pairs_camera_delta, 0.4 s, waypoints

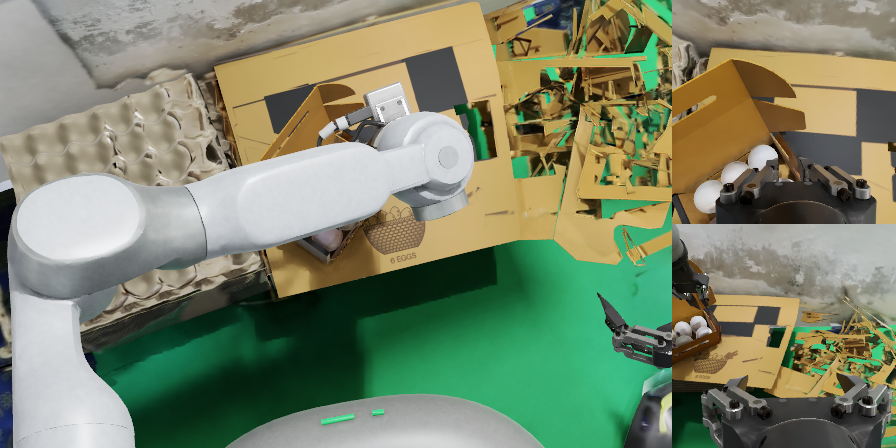R 347 65 1017, -30 -57 76, 93 -36 10, 97. L 37 -103 1179, -18 -13 98, 92 -37 12, 20. Camera 1382, 0 -25 -97

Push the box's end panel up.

L: position x=+26 y=-19 z=+17 rotation rx=+3.8 ry=+5.5 rz=-4.3 grip=-20
